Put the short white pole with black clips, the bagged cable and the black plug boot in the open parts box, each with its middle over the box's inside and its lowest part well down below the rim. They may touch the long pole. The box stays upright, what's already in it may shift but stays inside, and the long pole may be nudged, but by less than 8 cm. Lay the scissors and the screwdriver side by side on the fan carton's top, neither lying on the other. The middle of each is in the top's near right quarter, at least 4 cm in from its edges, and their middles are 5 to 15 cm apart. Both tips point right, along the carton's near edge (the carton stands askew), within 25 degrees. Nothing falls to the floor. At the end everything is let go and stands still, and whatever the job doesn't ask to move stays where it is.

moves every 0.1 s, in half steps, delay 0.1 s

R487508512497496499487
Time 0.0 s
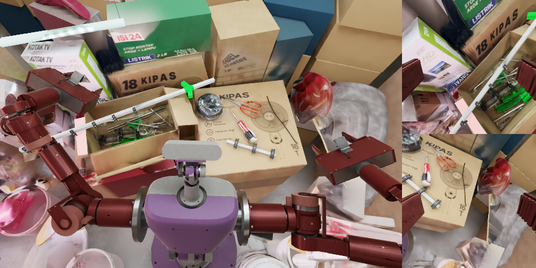C561 R608661333501563578589463528092e677666253 L406646380504562579585540465092e344661348

R479516522492492497487
R453536545483484494495
R430552567475476493500
R419562578474470493500
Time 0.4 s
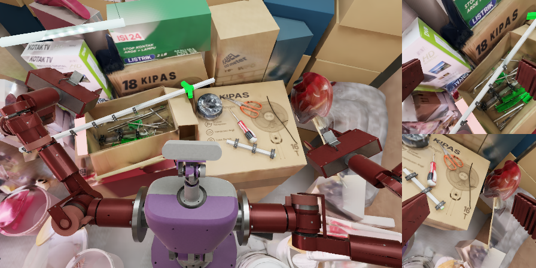C561 R600665341496568573584463539081e674659256 L406646380504561579585540465092e344661348

R415564582474468493500
R413564585474468495500e460410566
R413564585475466497500e456416583
R415566582476466499500
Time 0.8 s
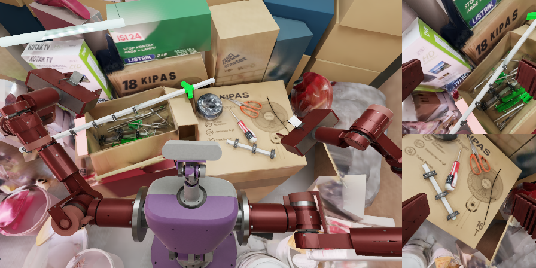C561 R581678358484580557569468565080e667642269 L406646380504561579585540465092e344661348

R415566582476466499500
R413564583477464501500
R413564583480464504500
R413566583481464506500
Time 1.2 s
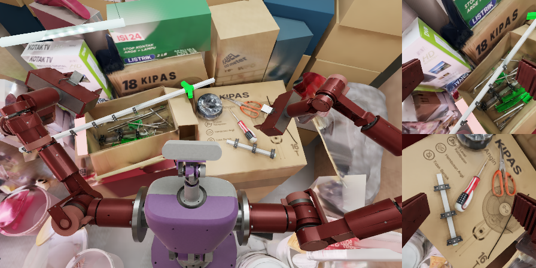C561 R563691376471588538548479585080e657631294 L406646380504561579585540465092e344661348

R413566583481464508500
R413564583482464509500
R413564583485464510500
R413566583486464512500
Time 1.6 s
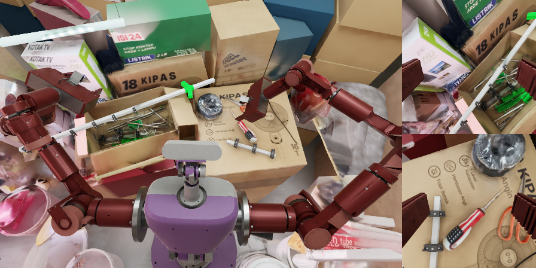C561 R544703393458589518523492597080e646635323 L406646380504562579585540465092e344661348

R413566583486464514500
R422558573486470514500
R432550562488474513500
R454534542493482509500
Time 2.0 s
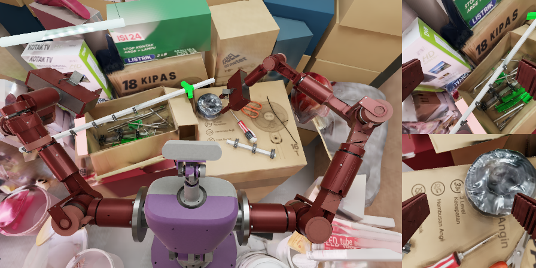C561 R526715410448585498498501600080e632649347 L406646380504562579585540465092e344661348

R474524526496490506500
R490510513
R499502503
hold
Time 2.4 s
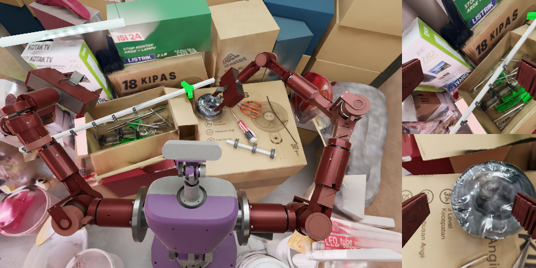C561 R521719415445583493491502600080e626656355 L406646380504562579585540465092e344661348

R504500500
R503500503
R503500503
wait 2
R500514500
R499528498
R492550497
R487568494
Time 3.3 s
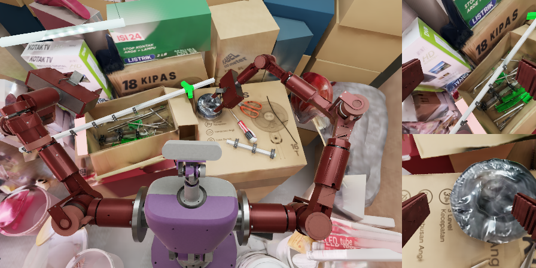C561 R520723414445583493491503600080e626657356 L406646380504562579585540465092e344661348

R481562495
R477546496
R481530497
R488520498
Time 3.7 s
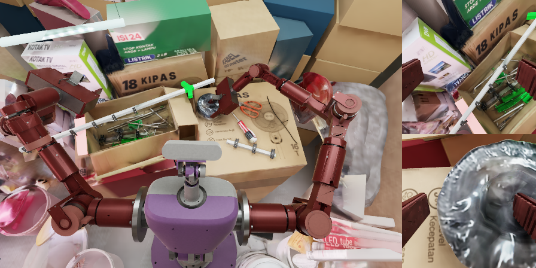C561 R517734414444583493491503600080e625661358 L406646380504562579585540465092e344661348

R496508500
hold
hold
hold
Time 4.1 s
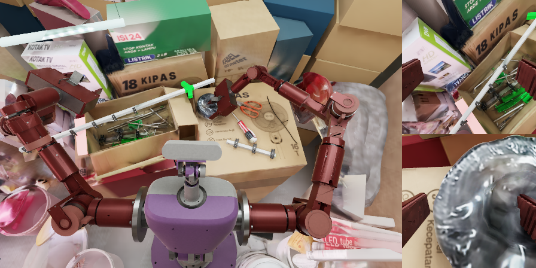C561 R515735413444583493491503600080e624662358 L406646380504562579585540465092e344661348

R500500500500500500460
R500500500500500500460
R500500500500500500460
R500500500500500500460
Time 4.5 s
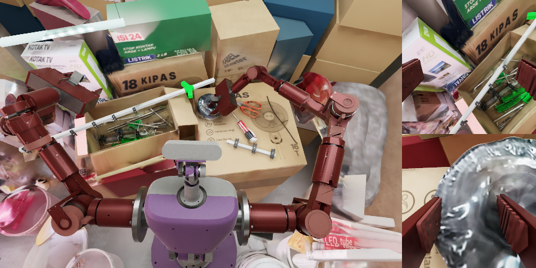C561 R515735414444583493491502600043e624662358 L406646380504562579585540465092e344661348

R500500500500500500460
R500500500500500500460
R500500500500500500460
R503486492
R507472484
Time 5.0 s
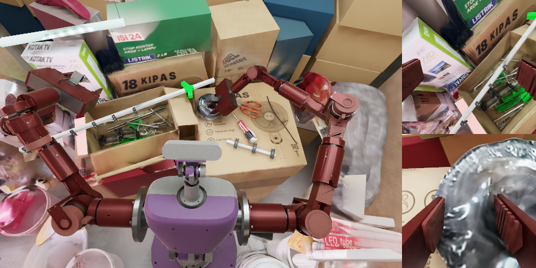C561 R515735413444583493491503600040e625661358 L406646380504562579585540465092e344661348

R516440465
R524412452
R500394446499512498490
R476388445496522495490
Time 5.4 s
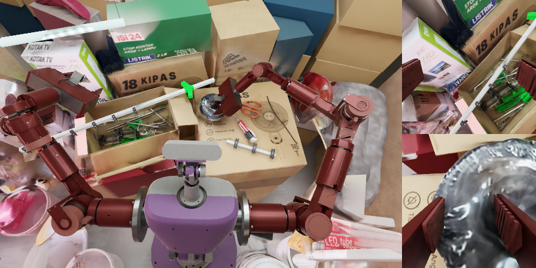C561 R519723405445583492494505600040e628654353 L406646380504562579585540465092e344661348

R436404455495532493490
R409422466495544493490
R391438471495546493490
R386446475495548493490
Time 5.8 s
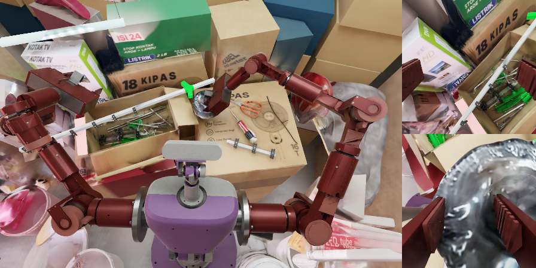C561 R505705396449586503523510597040e619637345 L406646380504562579585540465092e344661348

R381458477497550497490
R377468479497552499490
R376486481496552500490
R375498484498552501490
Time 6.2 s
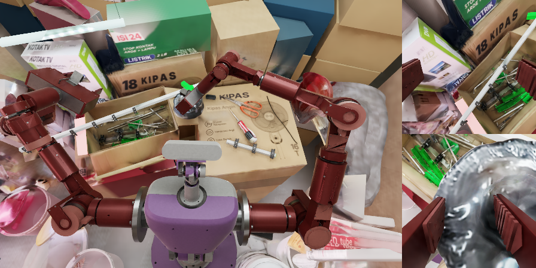C561 R480697392455587518559514579040e595623337 L406646380504562579585540465092e344661348

R373512485500550504490
R374520486500548506490e364504467
R392522488500542506490e385518477
R405520489501536508490
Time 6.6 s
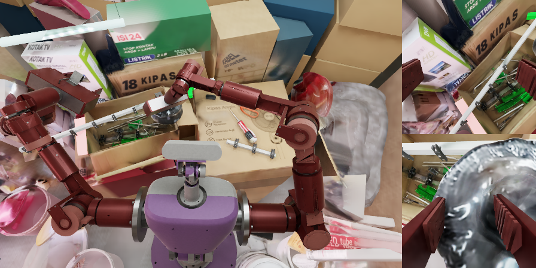C561 R454700389462586533584518550040e567620329 L406646380504562579585540465092e344661348

R435514494502524506490
R462508496501512502490
R484504498
R493502499
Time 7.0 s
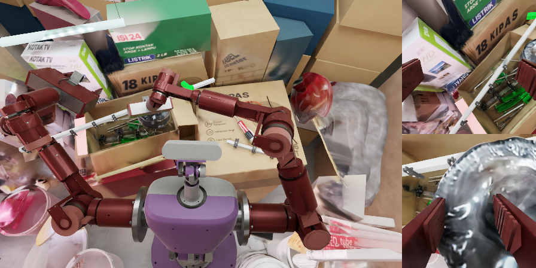C561 R443702388465585539591521536039e554624327 L406646380504562579585540465092e344661348

hold
hold
hold
R496518502503500501490
R497536503
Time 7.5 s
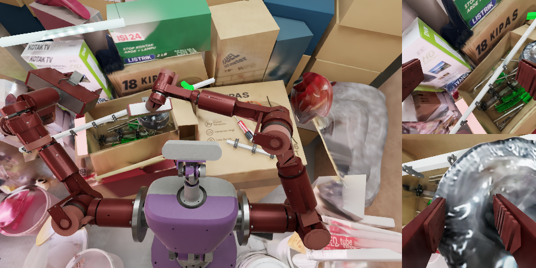C561 R442703388465585540591521536039e554626330 L406646380504562579585540465092e344661348

R493564505504500498490
R491584506506500498490e500552558
R490590508509500501490
R489590511510500503490
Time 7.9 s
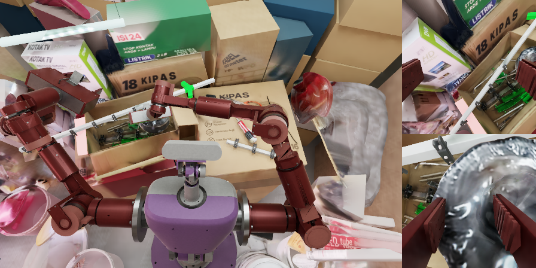C561 R441716389465583544591520536039e554633337 L406646380504562579585540465092e344661348

R482576535512500504490
R474560558515500505490
R477554555512500504490
R483552544508500503490
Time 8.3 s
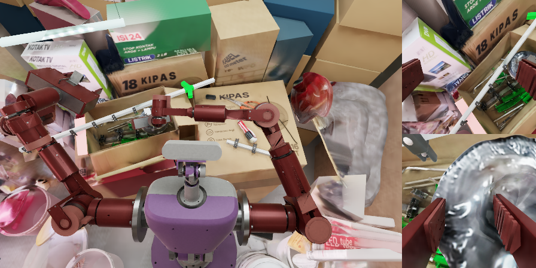C561 R437731397463577552591519538039e553649350 L406646380504562579585540465092e344661348

R489540526
R494526513503500501490
R497512503
R500504500
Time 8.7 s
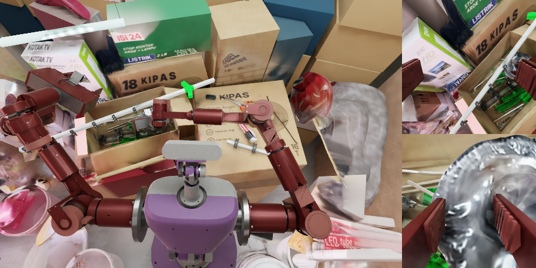C561 R435738402462575554591519538039e553661356 L406646380504562579585540465092e344661348

hold
hold
R500500500500500500525
R500498500500500500525
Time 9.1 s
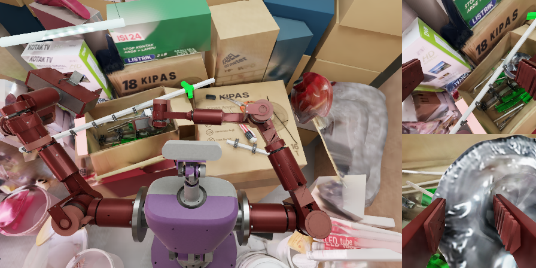C561 R435738403462575554591519538042e553662357 L406646380504562579585540465092e344661348

R505486491500500500518
R512476482e519502510
R530448462e541482509
R544424448501498502500
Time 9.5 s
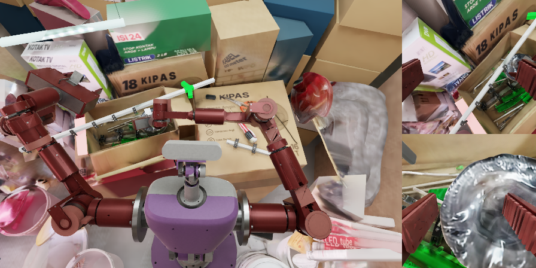C561 R437734400462575554591519538063e556660357 L406646380504562579585540465092e344661348

R561408447503488501500
R572404449503480501500
R596420470506474504500
R613438487507468506500
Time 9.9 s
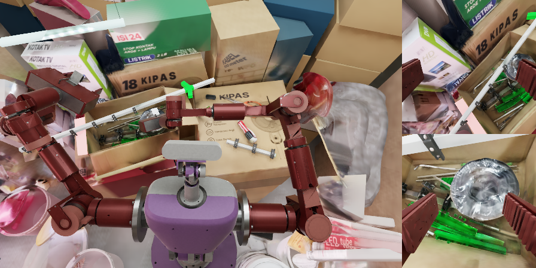C561 R450716388455573551585519549063e575651358 L406646380504562579585540465092e344661348

R626462507509466507500
R630478518510466509500
R633494530512468508500
R631502540512470508500
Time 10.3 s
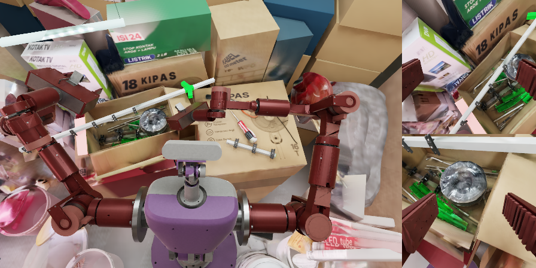C561 R475708390439567543568517571063e612654358 L406646380504562579585540465092e344661348

R621516554513472510500
R615526566511474511500
R602540577510480509500e599594462
R590548589510482509500e572594469
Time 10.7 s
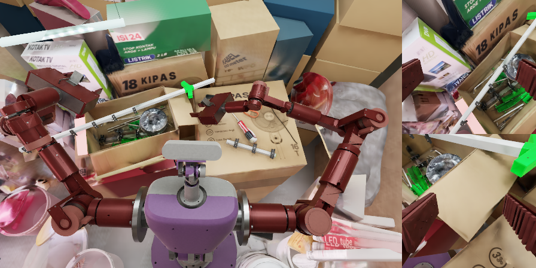C561 R500712401427559534549511586063e642673352 L406646380504562579585540465092e344661348

R581556593508484510500
R579560593508486510500
R574560591508486510500
R574560591508486510500
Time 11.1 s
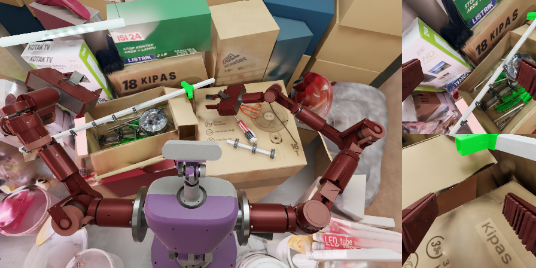C561 R516722421419551529536505593063e652692348 L406646380504562579585540465092e344661348

R565552580508488510500
R554546569507490508500
R536530546504492505500
R520518529502496504500
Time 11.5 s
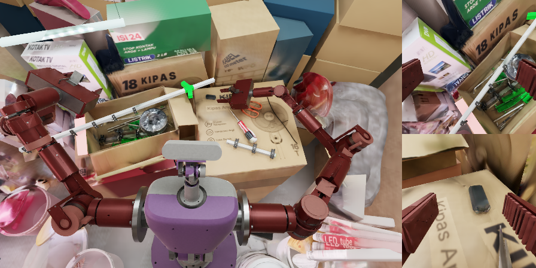C561 R529733437414545525528500596063e651707347 L406646380504562579585540465092e344661348

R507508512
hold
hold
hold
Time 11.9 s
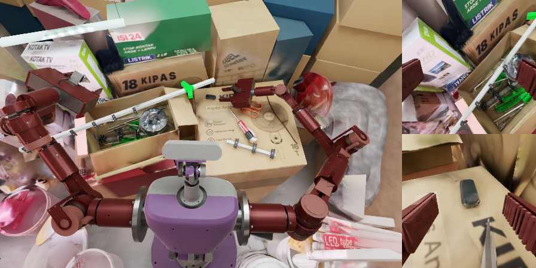C561 R531734440414544525527499596063e649710348 L406646380504562579585540465092e344661348

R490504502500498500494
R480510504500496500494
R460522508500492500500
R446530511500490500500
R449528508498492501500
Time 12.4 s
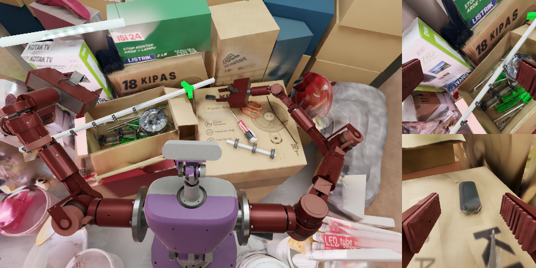C561 R525737441413544521523499597058e645712351 L406646380504562579585540465092e344661348

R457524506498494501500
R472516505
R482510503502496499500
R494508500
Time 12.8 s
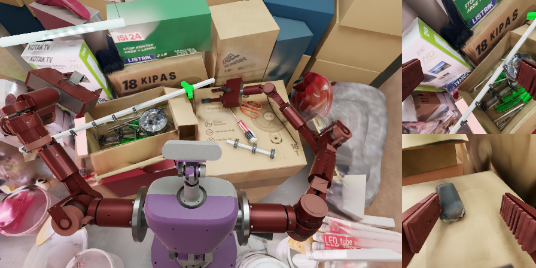C561 R518739443411543518520500598058e638714355 L406646380504562579585540465092e344661348

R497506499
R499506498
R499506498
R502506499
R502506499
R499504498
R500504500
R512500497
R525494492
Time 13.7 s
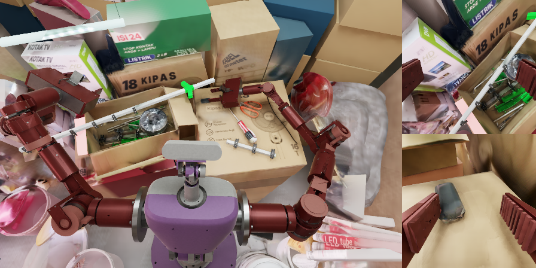C561 R517739443411543517519500598058e638714355 L406646380504562579585540465092e344661348

R531480475
R531466459
R521472466
R511482478
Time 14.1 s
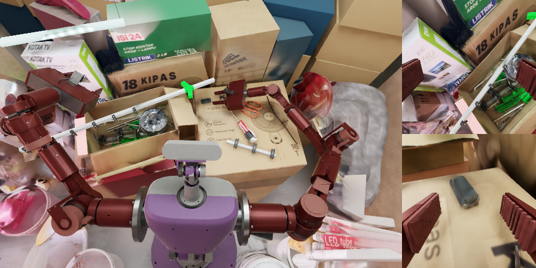C561 R522738437412544516518500598058e643713352 L406646380504562579585540465092e344661348

R504492488
R500498496
hold
hold
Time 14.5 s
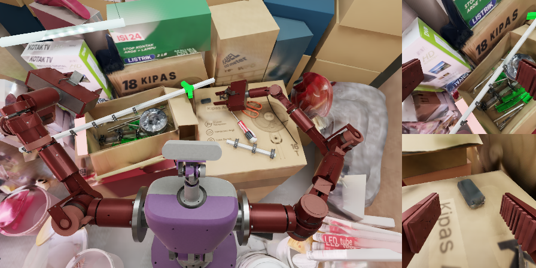C561 R523735434412544516518500598058e645712351 L406646380504562579585540465092e344661348

hold
R490506502500496500508
R477510503500492500508
R457520505500486500500
R443526508500482500500
R446524505498482501500
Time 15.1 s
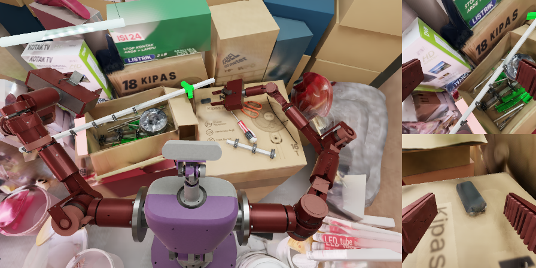C561 R518738436411544510511499599065e639713355 L406646380504562579585540465092e344661348

R454520504498486501500
R469512504500490500500
R481506501500494500500
R492502501
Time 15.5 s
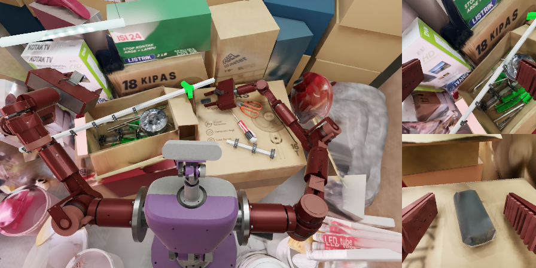C561 R510741436410544502502500600065e629715360 L406646380504562579585540465092e344661348

hold
hold
hold
R499500498501500502460
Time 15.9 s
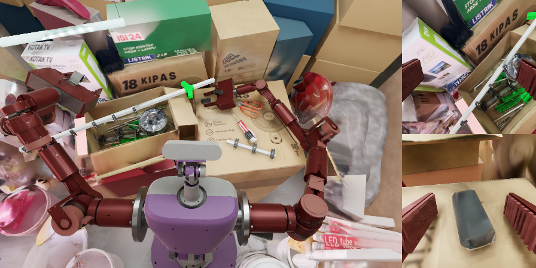C561 R509742437410544501501500600065e628715361 L406646380504562579585540465092e344661348

R500500500501500502460
R500502500500500500460
R500500500500500500469
R500500500500500500472
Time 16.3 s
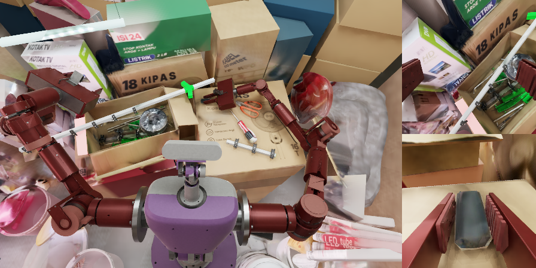C561 R509742436410544501501500600027e628716360 L406646380504562579585540465092e344661348

R500500500500500500473
R500500500500500500473
R515492500
R530484499
R556466499
R575450500
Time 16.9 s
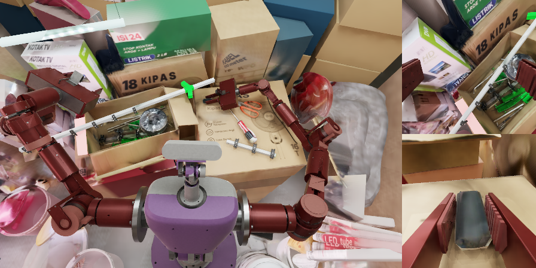C561 R513740436410544501501500600026e631714359 L406646380504562579585540465092e344661348

R559436487494504496490
R534432471487510490490
R487430447482518482490
R447432427476524477490
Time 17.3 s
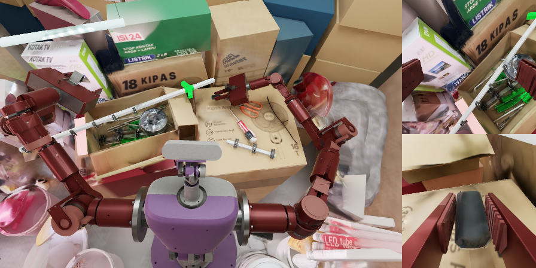C561 R522727431413549502507508599026e639705357 L406646380504562579585540465092e344661348

R428436417476526477490
R424442419478528477490
R418444421479530476490e463374509
R415446422479530476490e441366509
